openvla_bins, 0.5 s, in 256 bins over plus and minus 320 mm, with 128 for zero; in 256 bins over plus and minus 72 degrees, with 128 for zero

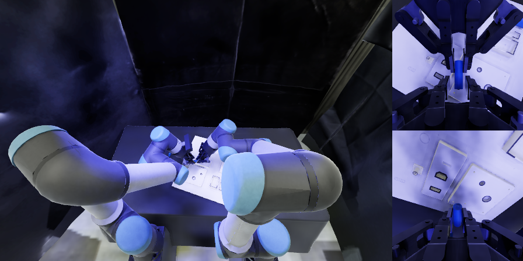R 17 161 964, -46 63 63, 13 75 -65, 13. L -22 162 959, 50 51 70, 14 75 -65, 25. Camera 932, -2 -65 -76

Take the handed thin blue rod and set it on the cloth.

128 128 128 128 128 128 1 128 128 128 128 128 128 0
